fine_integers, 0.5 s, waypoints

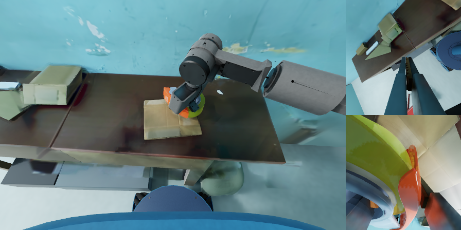R 493 -37 61, 13 15 -98, -72 70 1, 38. L 269 487 389, 46 2 -89, -56 -77 -31, 0. Base. Head 0 57. Camera 149 0 545, 54 0 -84, -1 -100 0
49251,-3719,6139,-11487,27245,1355,3782,26859,48713,38925,-27145,9801,-6552,0,0,0,0,-10,9982

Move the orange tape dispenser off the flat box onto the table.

49306,-3753,6634,-11459,27256,1355,0,26850,48714,38931,-27145,9802,-6553,0,-20,15,2,-1,9980
